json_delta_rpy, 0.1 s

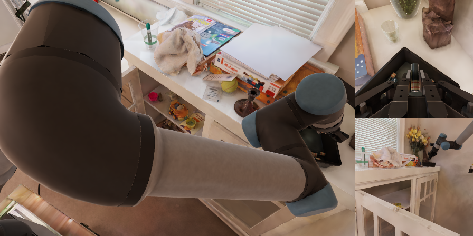R 665 -612 498, 51 -39 -77, -61 -79 -1, 13. Camera 166 -397 993, 53 28 -80, 47 -88 0

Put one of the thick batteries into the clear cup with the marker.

{"arm": {"position": {"x": -0.2, "y": -0.7, "z": -0.4}, "grip": 0.00}}
